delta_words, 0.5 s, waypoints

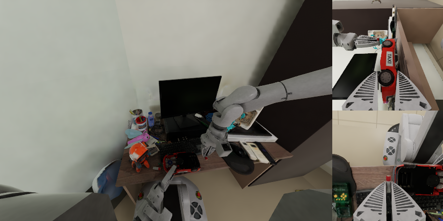R 230 524 323, -1 100 6, -99 0 -11, 12. L 40 587 261, 61 -1 79, 1 100 1, 52. Base. Camera 645, 0 55 84, 100 1 0

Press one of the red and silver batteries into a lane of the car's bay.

R left 25 down 13 near 1 tipright 1 close 12 L right 2 down 11 tipaway 0 close 39 B500500500
